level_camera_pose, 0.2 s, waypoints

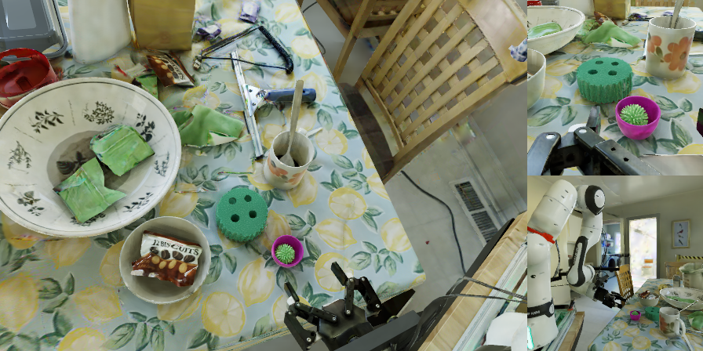R 186 642 153, -38 33 86, 92 1 40, 83. Camera 720, 15 88 46, 99 -17 0
R546660288462533586592501540083

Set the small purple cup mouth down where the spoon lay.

R546664289461530587591500541083
